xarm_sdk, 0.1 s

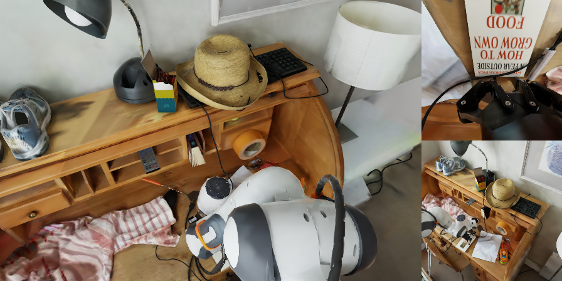R 594 -35 13, 25 7 -97, -22 98 1, 42. Camera 117 89 993, 64 -21 -74, -32 -95 -1
arm.set_servo_cartesian([594.3, -34.6, 13.0, 179.2, 15.0, -167.5])
arm.set_gripper_position(407)

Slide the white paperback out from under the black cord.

arm.set_servo_cartesian([548.3, -35.8, 17.2, 179.7, 10.1, -161.9])
arm.set_gripper_position(400)
